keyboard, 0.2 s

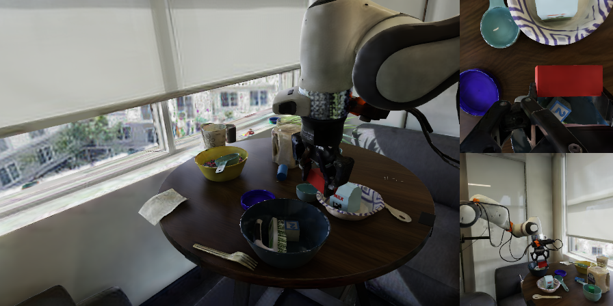R 160 296 506, 3 98 17, 46 14 -88, 62. Camera 412, -3 38 92, 100 8 0

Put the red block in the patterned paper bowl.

> d42 f6 w31 q1 l6 x40
